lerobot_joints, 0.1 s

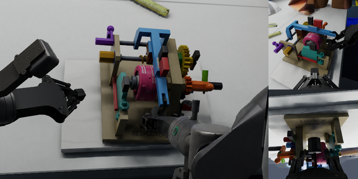R joints 115 1 -128 -125 -19 45 65, 349 -16 135, 65 -3 -76, 4 100 0, 47. L joints -94 80 126 -111 -67 -13 -30, 385 143 168, 36 -87 -34, -92 -38 0, 0. Camera 2 203 750, 55 -23 -81, -12 -97 19
{"right_j1.pos": 114.6, "right_j2.pos": 1.5, "right_j3.pos": -127.5, "right_j4.pos": -125.3, "right_j5.pos": -18.8, "right_j6.pos": 45.2, "right_j7.pos": 65.2, "right_grip.pos": 65, "left_j1.pos": -93.8, "left_j2.pos": 80.5, "left_j3.pos": 126.0, "left_j4.pos": -111.2, "left_j5.pos": -66.8, "left_j6.pos": -12.7, "left_j7.pos": -30.3, "left_grip.pos": 0}

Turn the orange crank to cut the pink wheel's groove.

{"right_j1.pos": 117.0, "right_j2.pos": 6.7, "right_j3.pos": -123.1, "right_j4.pos": -128.7, "right_j5.pos": -16.0, "right_j6.pos": 43.8, "right_j7.pos": 65.0, "right_grip.pos": 52, "left_j1.pos": -93.8, "left_j2.pos": 80.5, "left_j3.pos": 126.0, "left_j4.pos": -111.2, "left_j5.pos": -66.8, "left_j6.pos": -12.7, "left_j7.pos": -30.3, "left_grip.pos": 0}
